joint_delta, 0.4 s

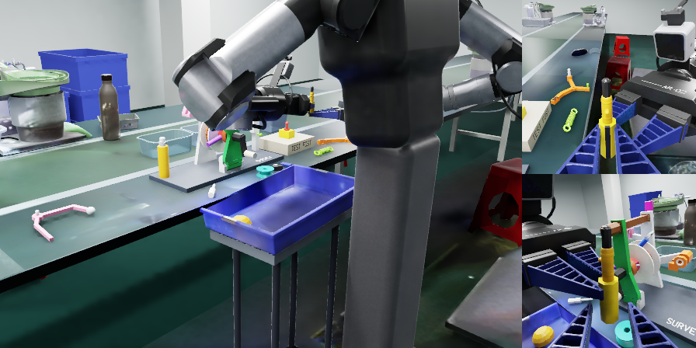R joints 39 -31 18 -126 46 -33 -30, 232 -71 187, 70 71 2, 71 -70 -12, 36. L joints -26 55 -53 -117 -44 -27 3, 236 -64 212, 1 -99 -11, -100 -1 7, 15. Camera -569 1004 473, 64 -69 -33, -73 -68 1

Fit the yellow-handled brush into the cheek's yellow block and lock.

R490501509498506512505499 L500500500500500500500485
